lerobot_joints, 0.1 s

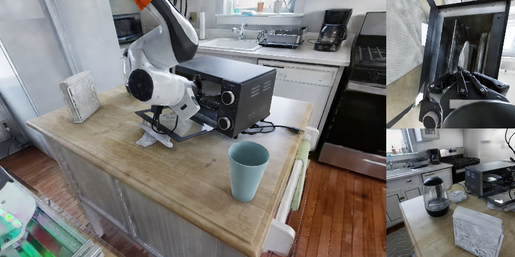R joints -5 19 -22 -132 137 136 -62, 611 -222 119, 91 4 -42, 42 3 91, 4. Camera -9 -562 415, 72 45 -53, 51 -86 -4
{"j1.pos": -4.8, "j2.pos": 19.5, "j3.pos": -21.6, "j4.pos": -131.8, "j5.pos": 137.1, "j6.pos": 136.0, "j7.pos": -62.1, "grip.pos": 4}

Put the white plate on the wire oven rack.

{"j1.pos": -4.6, "j2.pos": 22.0, "j3.pos": -21.2, "j4.pos": -129.9, "j5.pos": 139.0, "j6.pos": 136.7, "j7.pos": -61.5, "grip.pos": 0}
